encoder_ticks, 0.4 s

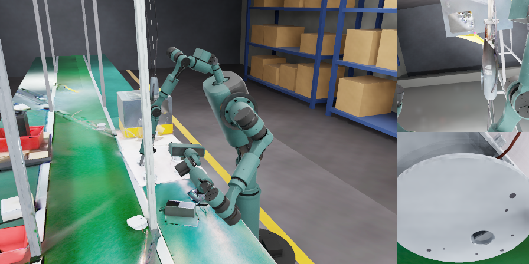R joints 48 121 86 84 18 16 -155, 587 -154 80, 29 -7 -95, 23 97 0, 65. L joints 18 51 -5 -120 100 -7 35, 398 32 227, 11 -98 -14, 99 9 14, 86. Base. Head 6 63. Camera 556 1583 860, -14 -93 -34, -99 15 0
2599,3427,3030,3009,2257,2227,288,65,2247,2630,1989,684,3191,1972,2449,86,0,0,2048,2111,2764

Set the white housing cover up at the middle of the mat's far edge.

2583,3428,3023,3006,2259,2214,288,25,2247,2630,1989,684,3191,1972,2449,86,0,0,2048,2112,2765
